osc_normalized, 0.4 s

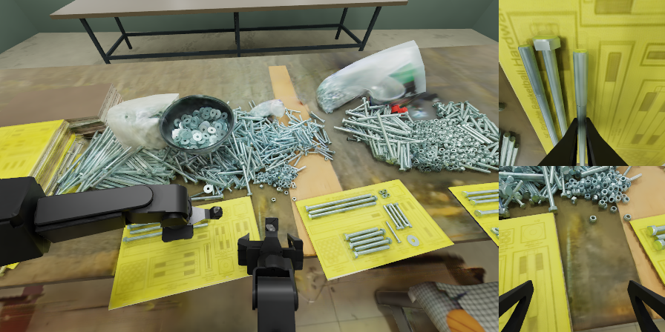R 435 -249 54, 76 -3 -64, -2 -100 2, 99. L 466 -11 38, 4 20 -98, -98 -19 -8, 8. Camera 287 -205 557, 60 1 -80, 0 -100 -1

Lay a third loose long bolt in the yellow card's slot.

[0.000, 0.000, 0.000, 0.000, 0.000, 0.000, -0.98, -0.013, -0.004, -0.054, 0.016, 0.005, -0.002, 1.00]
